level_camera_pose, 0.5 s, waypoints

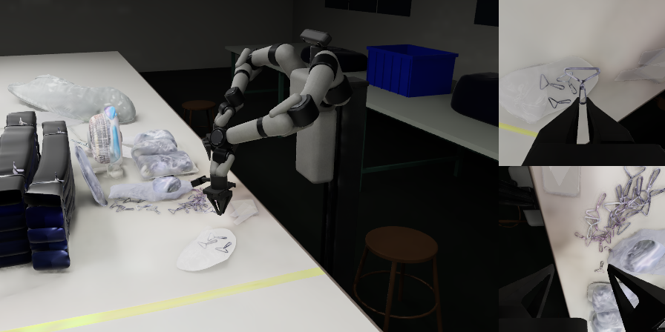R -115 678 1970, 0 100 1, -95 0 -31, 89. L -96 741 1589, 3 100 1, 58 -3 82, 12. Camera 830, 0 34 94, 100 0 0
R471669742500600501405500469089 L476685647503600501558497582012

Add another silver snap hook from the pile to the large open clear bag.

L484685635501600500551499586000
